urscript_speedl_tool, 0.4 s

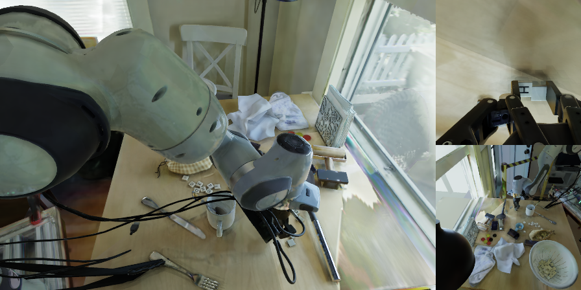R 142 674 361, 0 100 1, -49 -1 87, 35. Camera 694, -1 68 73, 100 2 0

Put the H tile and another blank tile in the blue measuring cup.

speedl(in_tool([-0.037, 0.127, -0.095, 0.00, 0.01, 0.00]), a=5)
rq_move(255)
